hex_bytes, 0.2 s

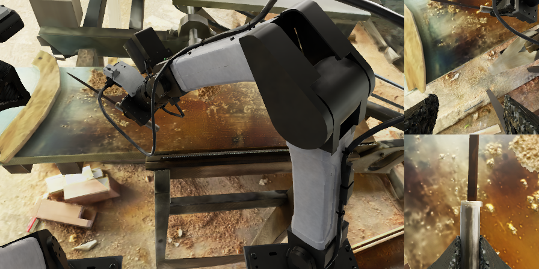R -144 528 426, -55 80 24, 45 5 89, 15. L -265 313 284, 18 89 42, 91 2 -42, 56. Camera 585, 4 82 57, 100 -5 0

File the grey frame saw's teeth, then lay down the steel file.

79D80789E7F480B7F4FFF7FB8037FD8018027F5646
